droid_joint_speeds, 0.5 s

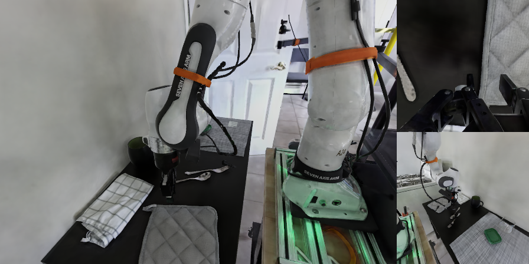R joints -20 17 32 -148 12 162 -16, 410 133 49, -6 20 -98, -26 94 21, 34. Camera 176 502 556, 28 -80 -54, -95 -30 -4

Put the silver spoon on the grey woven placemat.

[-0.11, -0.26, -0.11, -0.14, -0.19, -0.08, -0.23, 0.67]
